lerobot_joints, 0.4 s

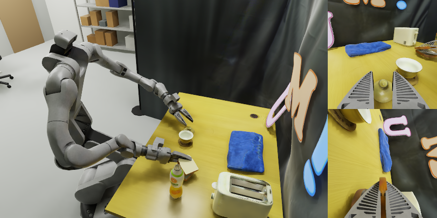R joints -58 -56 -63 -118 -8 -51 -32, 448 -219 68, 96 0 -27, 27 -21 94, 9. L joints 53 51 40 -83 -43 -1 -30, 478 111 72, 59 -72 -36, -77 -64 1, 54. Base. Camera 310 -1022 954, 0 83 -56, 100 0 0
{"right_j1.pos": -58.1, "right_j2.pos": -56.5, "right_j3.pos": -63.0, "right_j4.pos": -118.2, "right_j5.pos": -8.3, "right_j6.pos": -50.9, "right_j7.pos": -31.5, "right_grip.pos": 8, "left_j1.pos": 53.5, "left_j2.pos": 51.1, "left_j3.pos": 39.9, "left_j4.pos": -82.9, "left_j5.pos": -42.6, "left_j6.pos": -1.1, "left_j7.pos": -29.6, "left_grip.pos": 45, "forward.pos": 0.0, "left.pos": 0.0, "turn_left.pos": 0.0}

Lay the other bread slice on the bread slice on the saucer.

{"right_j1.pos": -58.8, "right_j2.pos": -56.8, "right_j3.pos": -62.9, "right_j4.pos": -119.0, "right_j5.pos": -8.3, "right_j6.pos": -51.1, "right_j7.pos": -32.1, "right_grip.pos": 29, "left_j1.pos": 53.5, "left_j2.pos": 51.1, "left_j3.pos": 39.9, "left_j4.pos": -82.9, "left_j5.pos": -42.6, "left_j6.pos": -1.1, "left_j7.pos": -29.6, "left_grip.pos": 46, "forward.pos": 0.0, "left.pos": 0.0, "turn_left.pos": 0.0}
